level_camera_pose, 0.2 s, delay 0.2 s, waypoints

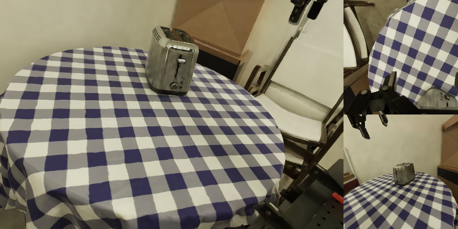R 323 38 552, 15 98 16, -78 22 -59, 79. Camera 397, 13 55 82, 97 -23 0
R581510388515598516422522441079

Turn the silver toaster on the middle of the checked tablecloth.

R568515400513598516420520443069
